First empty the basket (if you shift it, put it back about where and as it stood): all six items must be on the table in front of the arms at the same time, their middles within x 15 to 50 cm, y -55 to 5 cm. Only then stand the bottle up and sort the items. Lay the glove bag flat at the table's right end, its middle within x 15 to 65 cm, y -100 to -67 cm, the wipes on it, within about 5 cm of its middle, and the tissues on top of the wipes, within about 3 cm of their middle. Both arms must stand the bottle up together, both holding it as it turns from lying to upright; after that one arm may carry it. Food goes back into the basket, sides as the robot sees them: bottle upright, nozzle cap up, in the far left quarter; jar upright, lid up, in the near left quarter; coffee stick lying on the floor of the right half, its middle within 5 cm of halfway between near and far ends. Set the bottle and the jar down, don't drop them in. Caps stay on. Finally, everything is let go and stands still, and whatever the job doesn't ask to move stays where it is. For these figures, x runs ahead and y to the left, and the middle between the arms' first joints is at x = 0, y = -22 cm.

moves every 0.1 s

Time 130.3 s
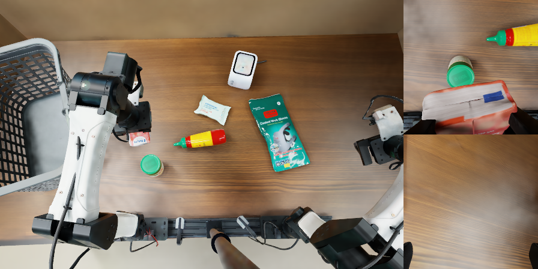C573 R625673303514587547590469532103 L461664307505600508599495509043

L529527492489507501500
L536532490486509501500
L526525493490505501500
L525525492490505502500
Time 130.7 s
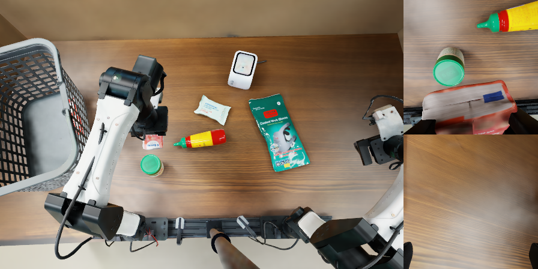C573 R625673303514587547590469532103 L470671305503600496600497501043

L529526490490506502500
L536532489487508503500
L526526491490505502500
L526525491491505503500
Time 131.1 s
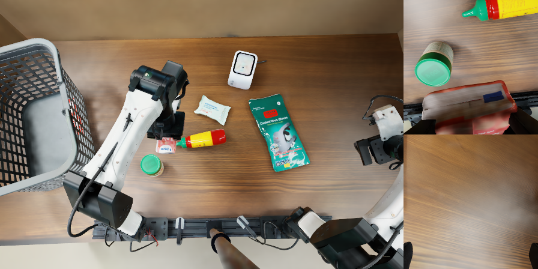C573 R625673303514587547590469532103 L478679303499599485600500492043

L529525490491506503500
L536531488489509504500
L529525491491506503500
L529522492496505501500
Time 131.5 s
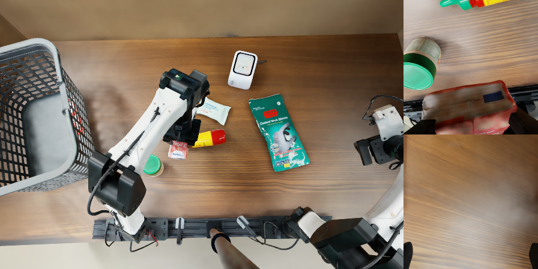C573 R625673303514587547590469532103 L487687301492596475598503482043

L532521494499506499500
L537526491499508499500
L528523490497506501500
L527525488497506501500
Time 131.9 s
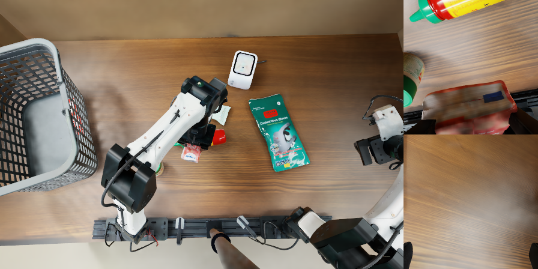C573 R625673303514587547590469532103 L497693300491597476596503473043

L529526489498507501500
L535530487498509501500
L526525487497506501500
L527524489498506500500
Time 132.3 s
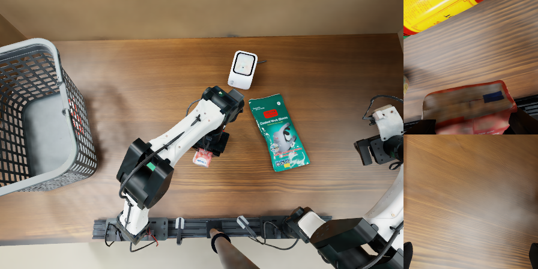C573 R625673303514587547590469532103 L506701298487596476593503464043

L530524490499506500500
L536529489499509500500
L530522490499507500500
L529521491499506499500
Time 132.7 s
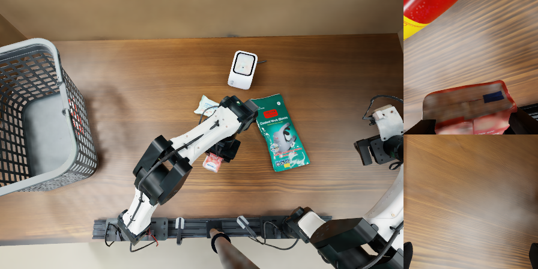C573 R625673303514587547590469532103 L514709295484596475590504456043

L532522493500507498500
L534526492499508498500
L525520490499506499500
L518519492499505499500
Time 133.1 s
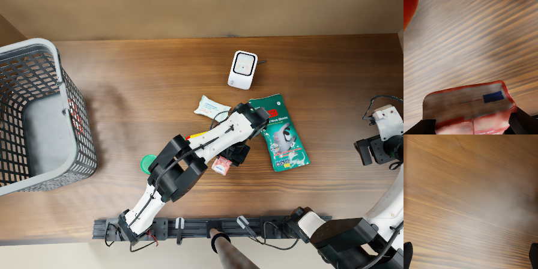C573 R625673303514587547590469532103 L522716294482595476587503450042

L515518495500504498500
L515520495500503499500
L511517493499503500500
L509515494
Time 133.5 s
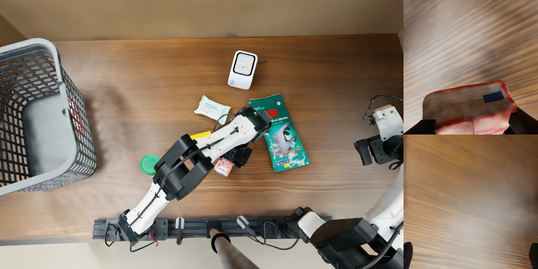C573 R625673303514587547590469532103 L524721294482595476586503448042

L508513495
L506513495
L504514494
L502515492
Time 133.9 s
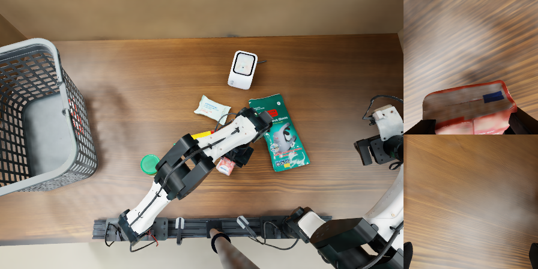C573 R625673303514587547590469532103 L526723295484596478586502448042

L501516491
L500517490
L499515489498501501500
L498512488498501502500
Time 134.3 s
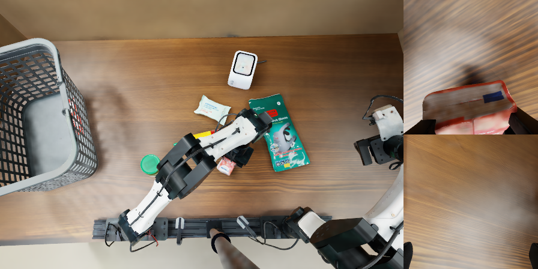C573 R625673303514587547590469532103 L527726296485596478586502448042

L498509489497502502500
L498508489498501501500
L499508490
L499508489498501502500
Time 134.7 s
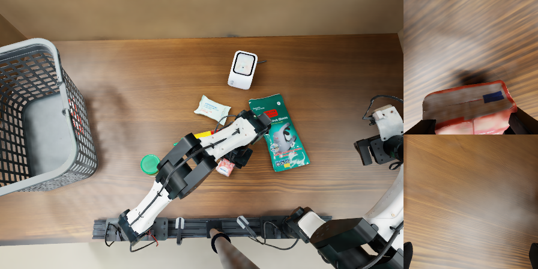C573 R625673303514587547590469532103 L526727294484596478585502448042

L500504492
L501503494
L500503497
L499502499
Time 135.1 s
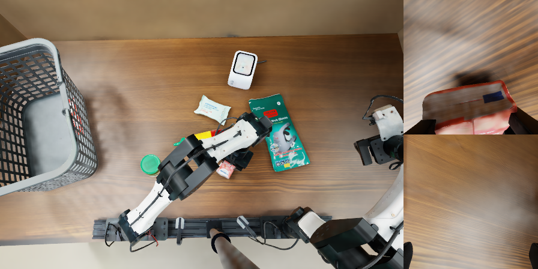C573 R625673303514587547590469532103 L526728293483596477585502447042

L499502499
hold
hold
hold
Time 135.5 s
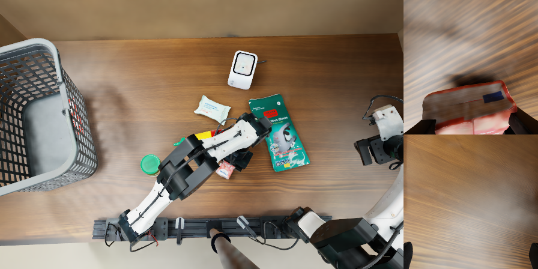C573 R625673303514587547590469532103 L526728292482596476585503447042

hold
L501500501500500499526
L501500501500500499526
L500499500500500500513
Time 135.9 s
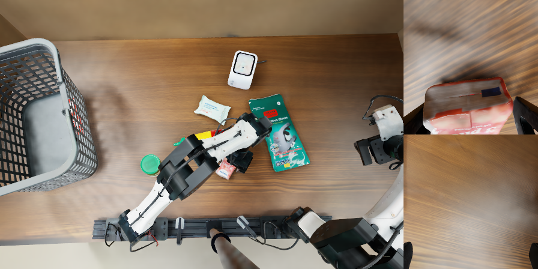C573 R625673303514587547590469532103 L526728293483596477585502447067

hold
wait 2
L501486502
L502472504
L495458509501499498495
